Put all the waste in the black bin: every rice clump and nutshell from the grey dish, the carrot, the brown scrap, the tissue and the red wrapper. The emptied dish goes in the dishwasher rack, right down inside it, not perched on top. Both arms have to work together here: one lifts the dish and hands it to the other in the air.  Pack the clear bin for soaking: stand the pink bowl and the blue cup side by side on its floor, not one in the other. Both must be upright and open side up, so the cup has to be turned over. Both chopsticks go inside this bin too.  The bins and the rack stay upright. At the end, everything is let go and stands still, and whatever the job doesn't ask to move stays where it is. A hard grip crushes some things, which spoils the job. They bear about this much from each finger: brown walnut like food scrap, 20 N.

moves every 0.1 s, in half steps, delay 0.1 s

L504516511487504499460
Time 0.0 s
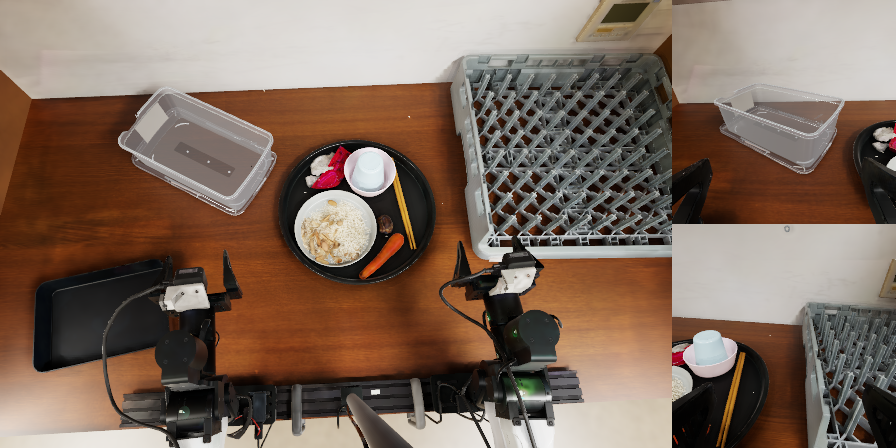C569 R567674311492507599600495508094 L438674304486507599599505514094

L511532523471508498460
L520528535468516500460
L531496539477522501463
L538468547486528501476
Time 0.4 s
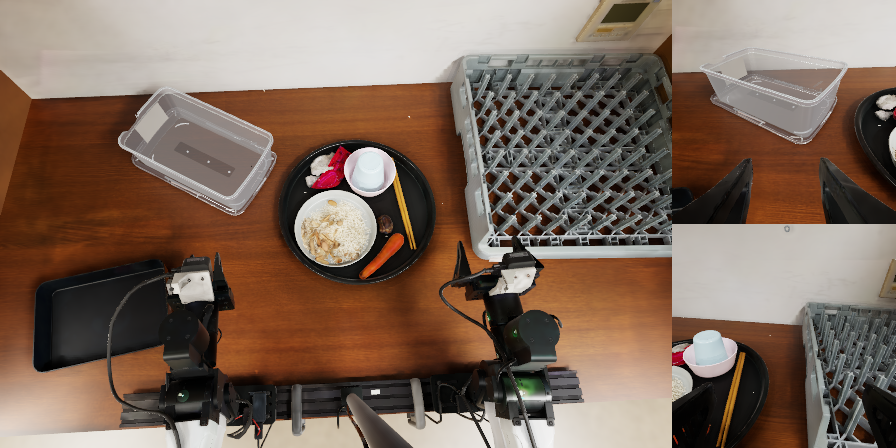C569 R567674311492507599600495508094 L439685308489528595599505510025

L543468554486532501493
L550474560482536503500
L551474564482538503500
L554474571482540503500
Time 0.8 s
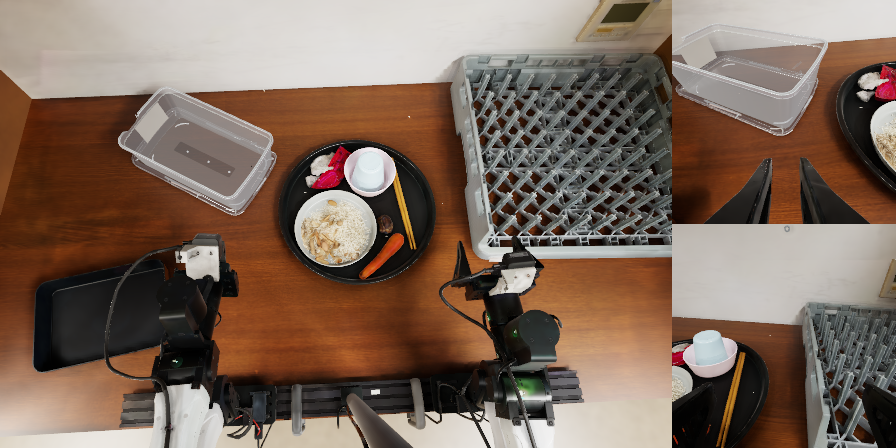C569 R567674311492507599600495508094 L445686315502544590600505495019

L556478575479540502500
L559486578475542501500
L560490580475544501500
L561488583477546501500
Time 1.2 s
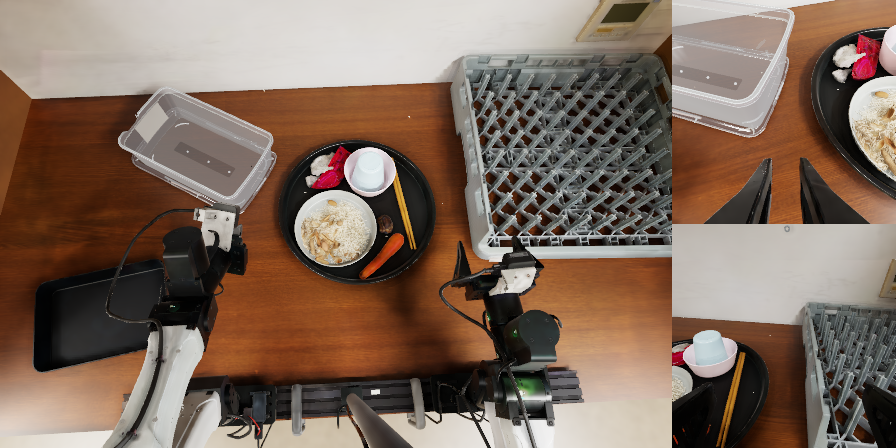C569 R567674311492507599600495508094 L452690326518563576597501477019

L564492584475546501500
L564496584474546500500
L564498586476546499500
L563502583475546497500
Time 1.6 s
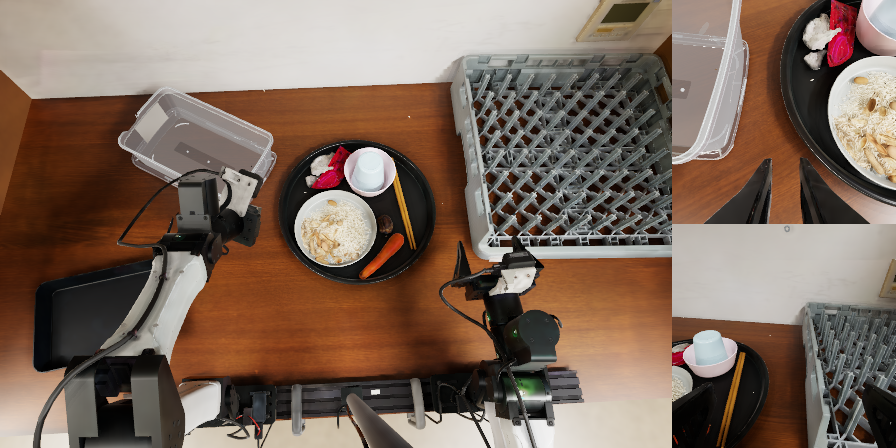C569 R567674311492507599600495508094 L460695337531579553591493458019

L562506581475546497500
L561506577477544496500
L559508573479542495500
L557508557481538495500
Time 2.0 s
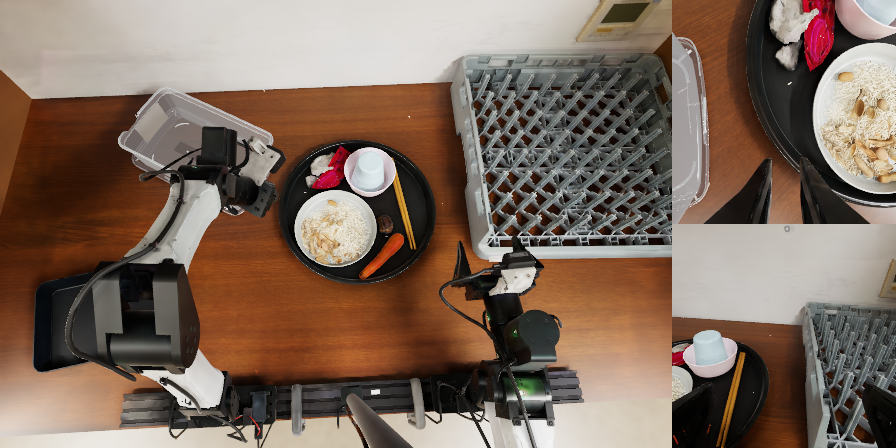C569 R567674311492507599600495508094 L468700346539589526581481444019

L552510544481536495500
L543504517483530494500
L534500499484526493500
L525492499493518492500
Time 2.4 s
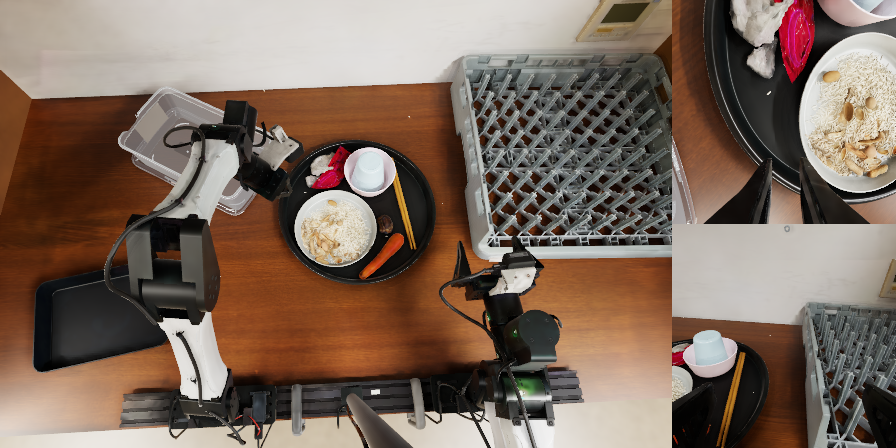C569 R567674311492507599600495508094 L473703347540591505573471437019

L520490512503512492500
L516490517505508491500
L514492514505506491500
L515492516505504491500
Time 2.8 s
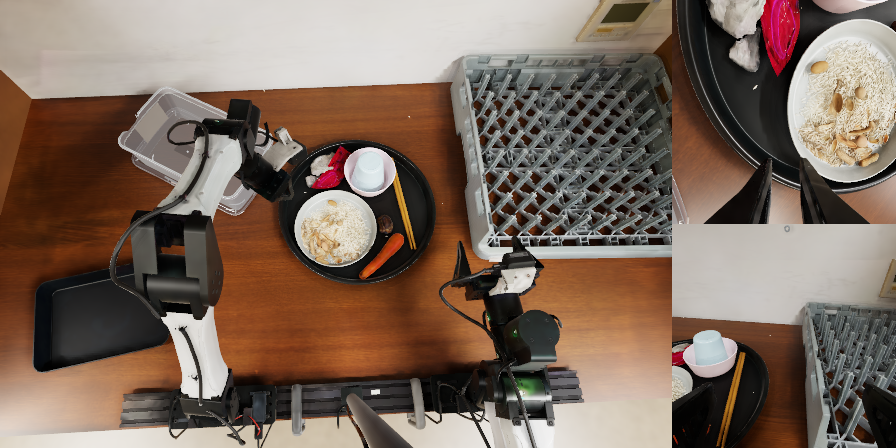C569 R567674311492507599600495508094 L473702347541591503570470435019

L513494512503504492500
L511494511502504495500
L509498507
L506498504
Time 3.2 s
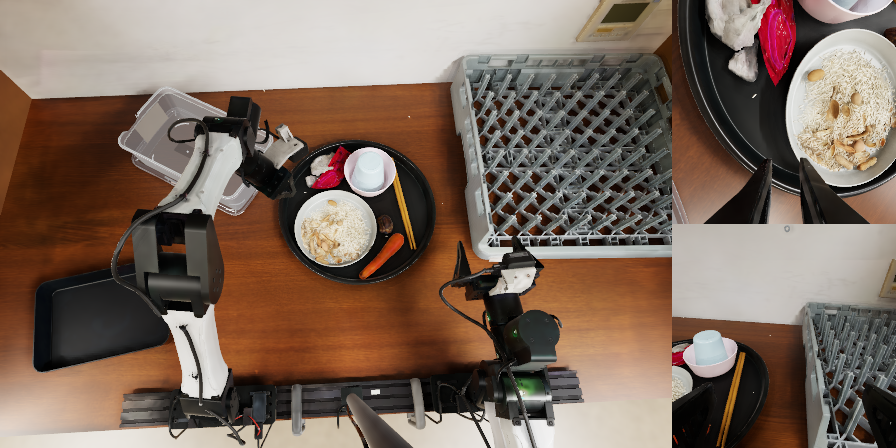C569 R567674311492507599600495508094 L475701348544590503568469434019

hold
hold
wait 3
L504528490494500502500
L510554481488500503500
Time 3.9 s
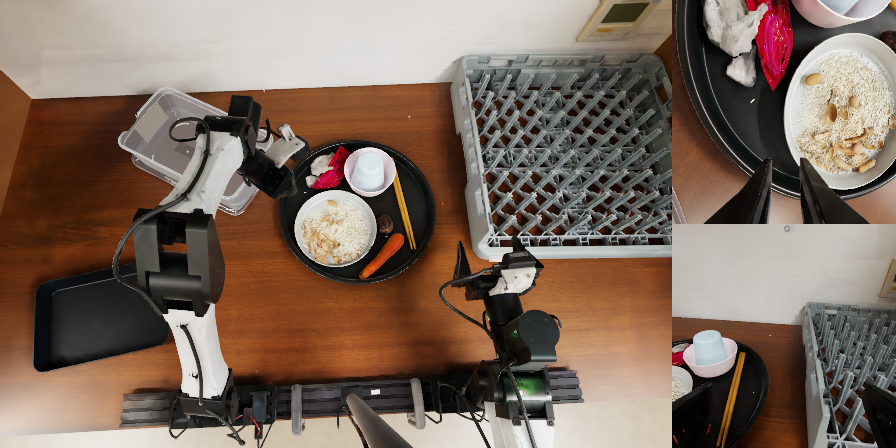C569 R567674311492507599600495508094 L476702349544590503568469433019

L522578480488498503500
L530592484490498502500
L531584486492496501500
L530574488493494503500
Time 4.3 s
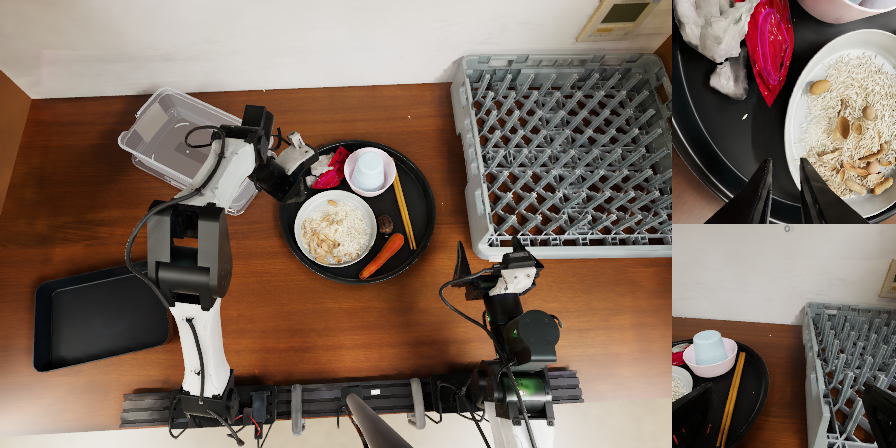C569 R567674311492507599600495508094 L481713349544590502566469431019

L520550492496494501500
L515534494497494503500
L503524490495494504500
L497520488494494502500
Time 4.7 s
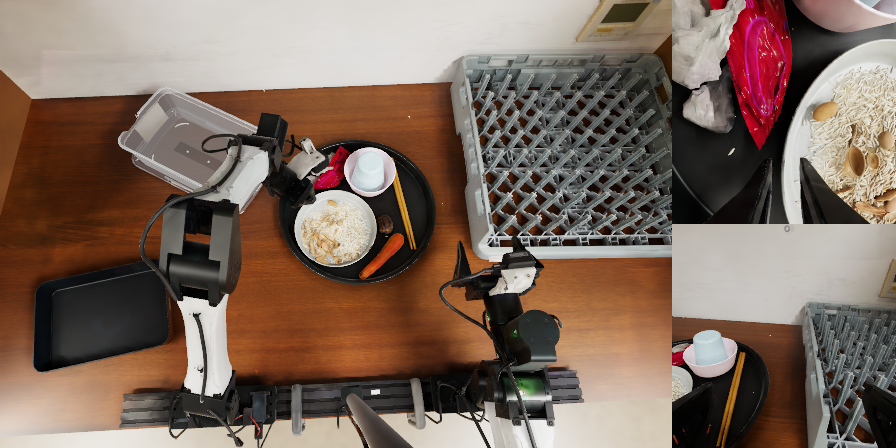C569 R567674311492507599600495508094 L485716351545589504566470431019

L493520488495494504500
L492520486495494504500
L491520484493494503500
L491518484493494503500
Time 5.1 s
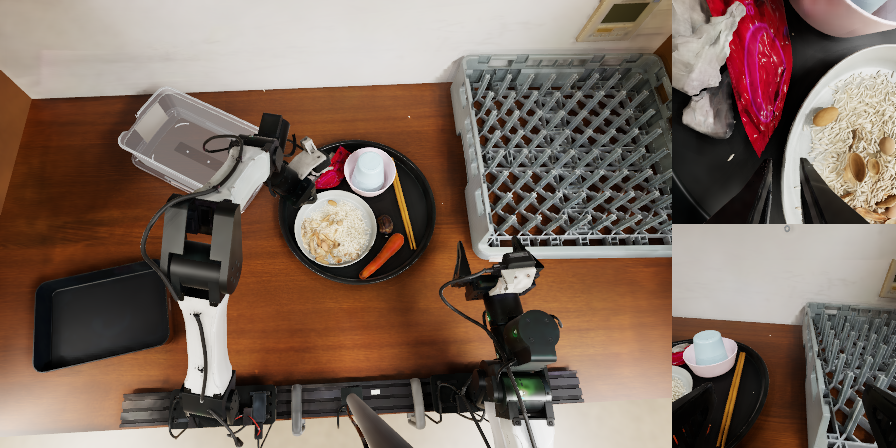C569 R567674311492507599600495508094 L485717350545589504566469431019

L494512490495496504500
L493508494
L495504498
hold
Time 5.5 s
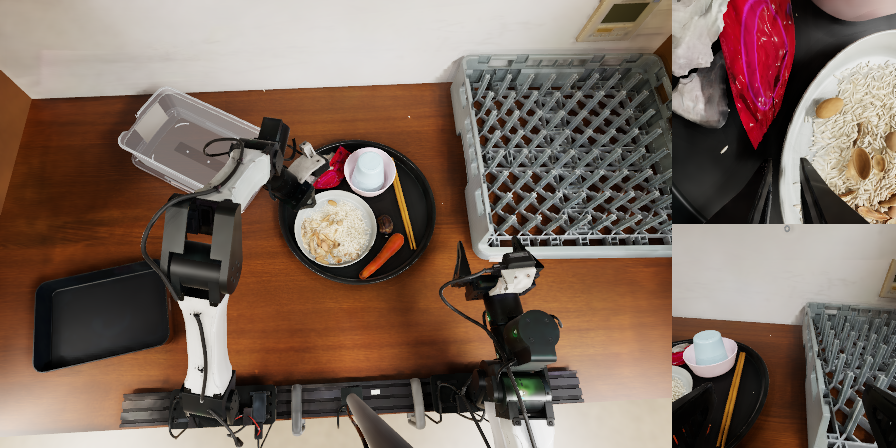C569 R567674311492508599600495508094 L485719349544590503568469433019

hold
hold
hold
L501498502500500500481
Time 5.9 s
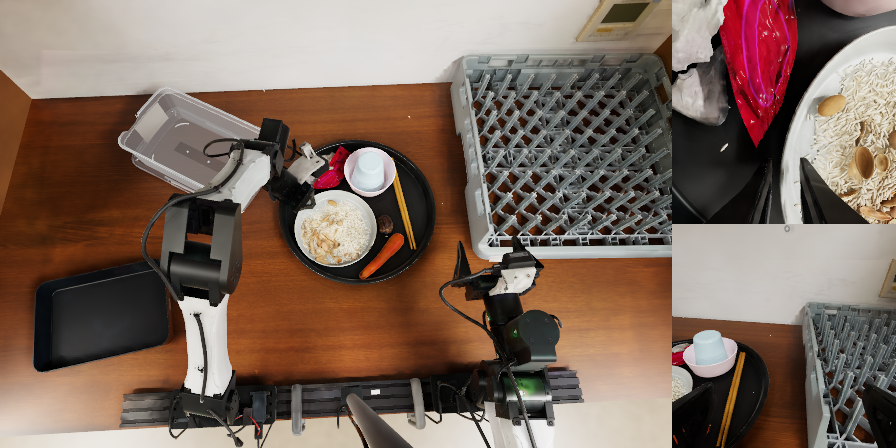C569 R567674311492508599600495508094 L485719349543590503568469433019

L500498500500500500481
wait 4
L500460506506500498497
L502424510512500497497
L490396485510500498498
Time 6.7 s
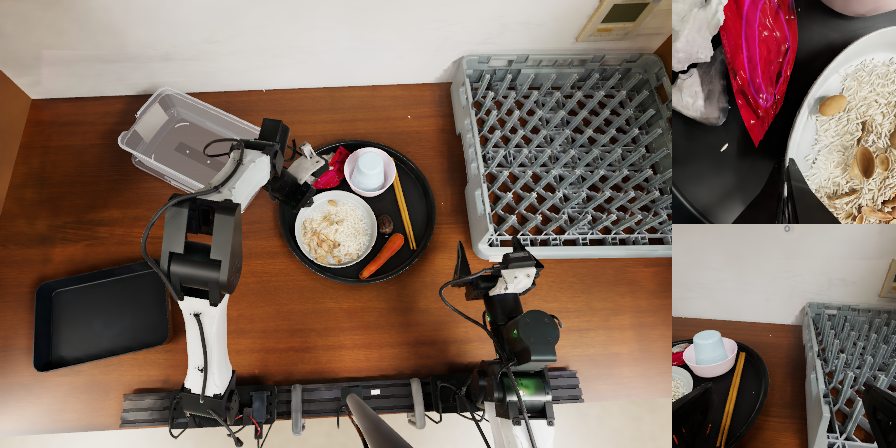C569 R567674311492508599600495508094 L484719348543590502568469434003

L481370462507500497497
L450378438507492495498
L416406424505484496498
L378440426504476499498
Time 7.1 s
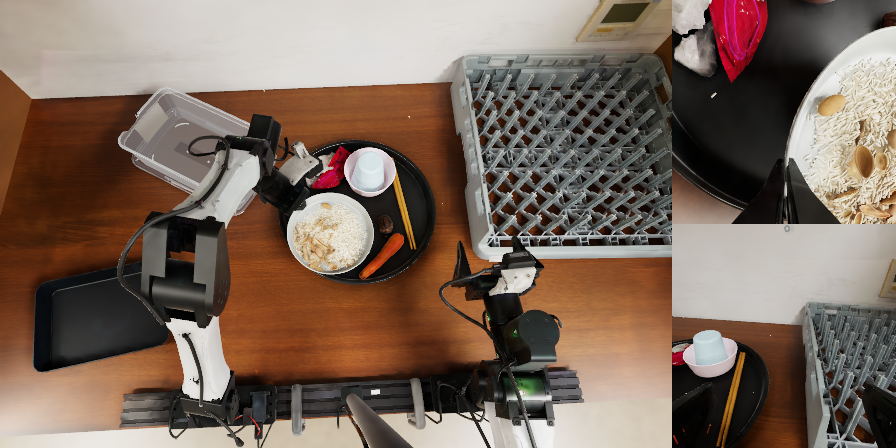C569 R567674311492508599600495508094 L477705338541591503572469438003

L365456435508472499498
L358462445511472500498
L354462446513472501498
L351462450516474502498
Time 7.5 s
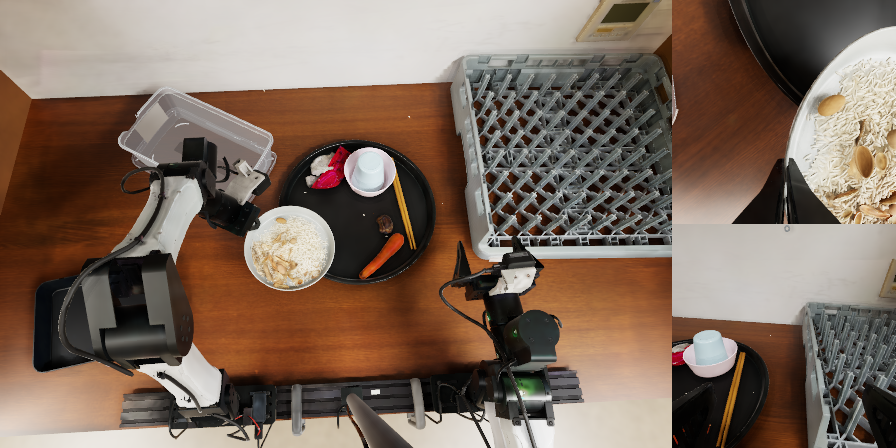C569 R567674311492508599600495508094 L451702327538592510584470454003

L349464446514474503498
L348466442512476504498
L348468442513476506498
L345470441514478507498
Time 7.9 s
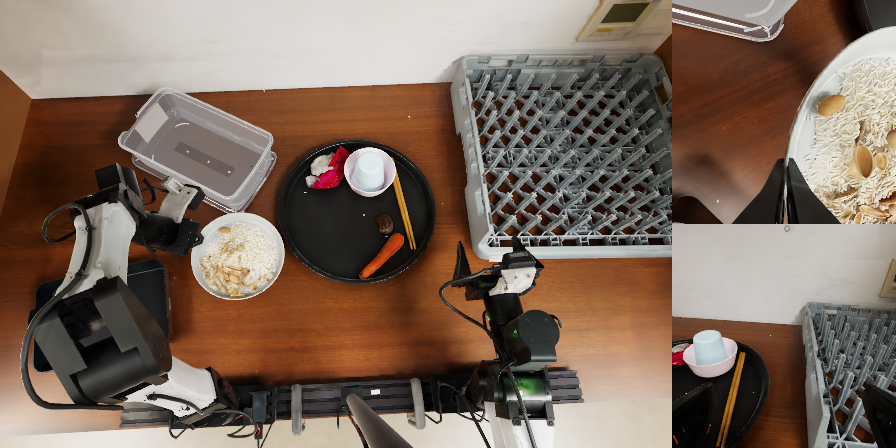C569 R567674311492508599600495508094 L423700317533593519592473473003

L343468440512478508498
L335464443513478510498
L325464449516478513498
L323472444513478512498
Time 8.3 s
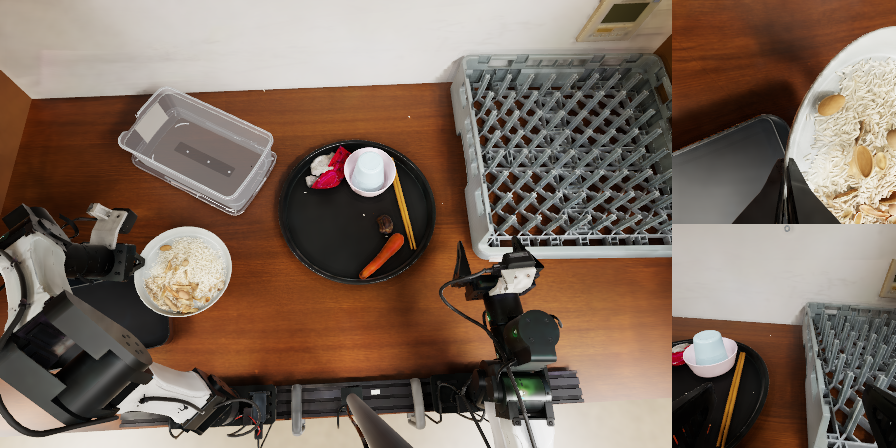C569 R567674311492508599600495508094 L395697305525593527597477491003

L325476438511478511498
L326474436510478513498
L327472433510476513498
L340470428507476517498
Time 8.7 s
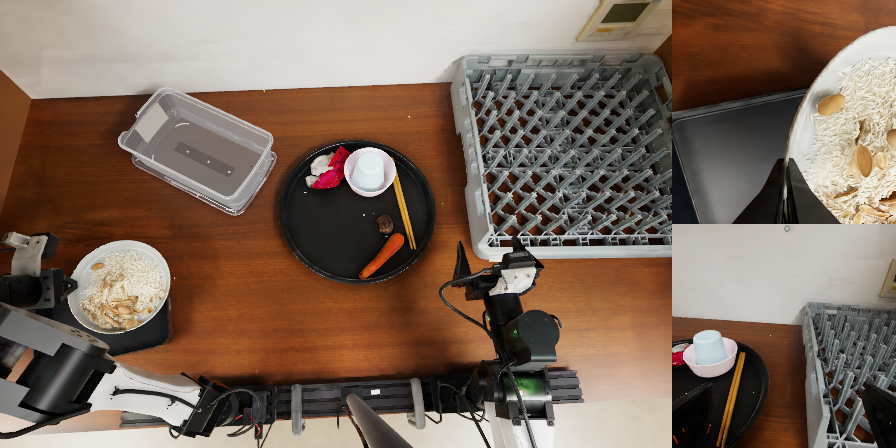C569 R567674311492508599600495508094 L366696292515593532598481509003

L351470424506476519498
L389474428501482523498
L418476436498486527498
L442478456496494534498
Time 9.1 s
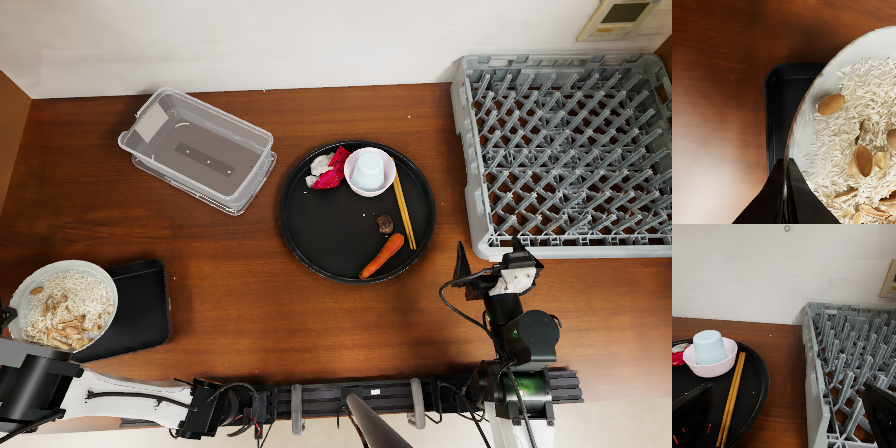C569 R567674311492508599600495508094 L346695279502595532597490523003

L450474472494498539498
L479466478492500540498
L492448480492502544498
L507428486491502549498
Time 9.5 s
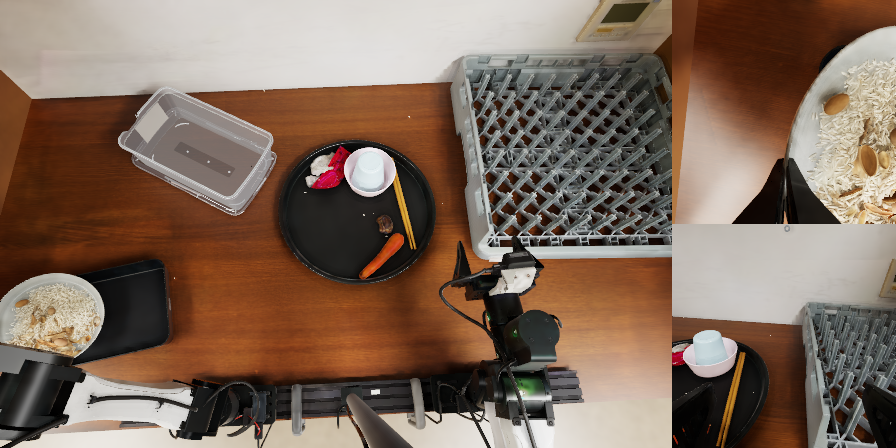C569 R567674311492508599600495508094 L340696275483594528596510525003

L521422494492504550498
L532426500489504549498
L536430505489504548498
L539438506488502546498
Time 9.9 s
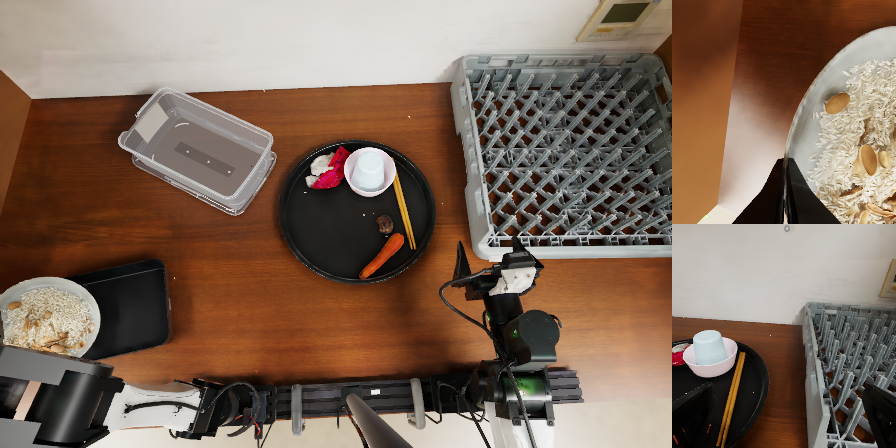C569 R567674311492508599600495508094 L344688275459588524590536523003

L538442502488500546498
L539446502488500546498
L540448499486500546498
L542452498487498548498
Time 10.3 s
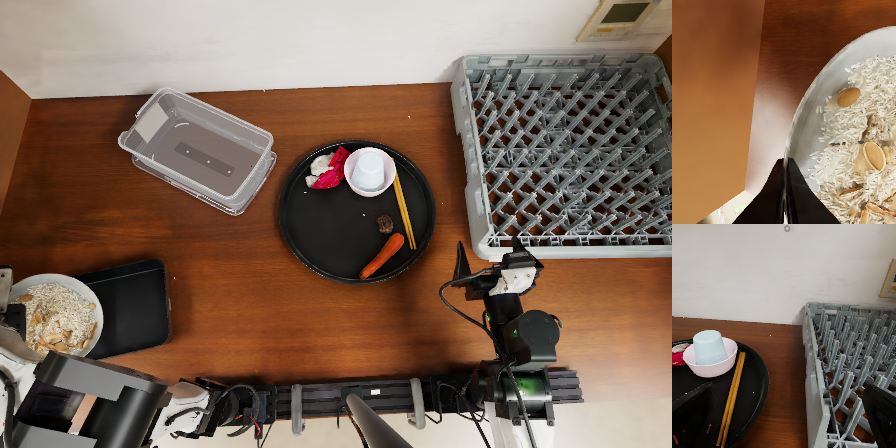C569 R567674311492508599600495508094 L351683277440577521580557519003

L542456498487498548498
L542458498486496546498
L542460496484496547498
L542462496485494549498
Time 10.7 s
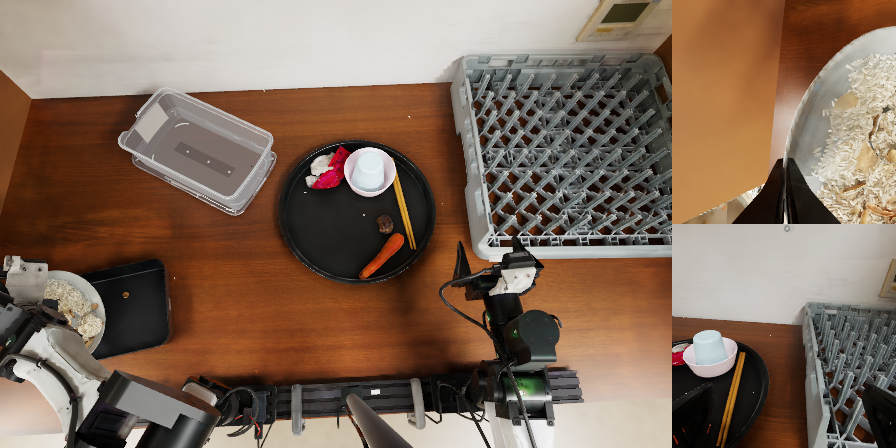C569 R567674311492508599600495508094 L359680279424562520565575514003

L543464494482494548498
L542468492482492546498
L541470490482492548498
L541472490482490548498
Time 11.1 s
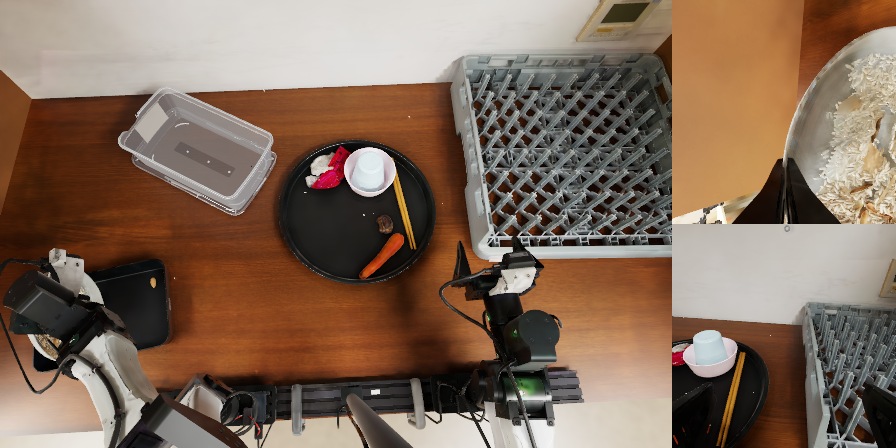C569 R567674311492508599600495508094 L367678282412543519545589509003

L543476489479490545498
L541482490475490545498
L541486488472490543498
L539488491472488539498
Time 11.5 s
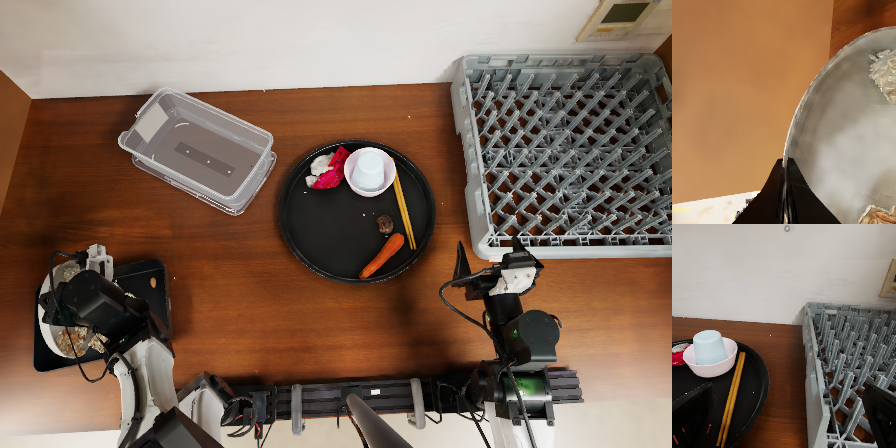C569 R567674311492508599600495508094 L375675285403518519520598505003

L538494493469488536498
L531470492482488535498
L523448489489486532498
L512460487490488519498
